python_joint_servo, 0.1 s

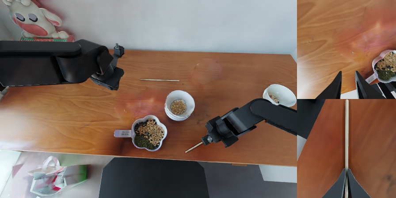R joints -25 51 60 -102 -11 65 35, 339 -221 14, -12 23 -97, 89 45 0, 3. L joints 71 -41 -97 116 82 51 -64, 496 153 168, 13 -6 -99, -43 -90 0, 23. Torso joints 140. Base. Camera 216 24 567, 49 0 -87, -1 -100 0
right.servo_j([-0.432, 0.891, 1.055, -1.787, -0.184, 1.129, 0.606])
right.gripper.move(0.003)
left.servo_j([1.238, -0.712, -1.696, 2.020, 1.431, 0.892, -1.122])
left.gripper.move(0.023)
torso.move(0.140)
base.move(0.000, 0.000, 0.000)

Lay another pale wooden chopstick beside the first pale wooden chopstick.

right.servo_j([-0.432, 0.891, 1.055, -1.788, -0.224, 1.128, 0.640])
right.gripper.move(0.000)
left.gripper.move(0.024)
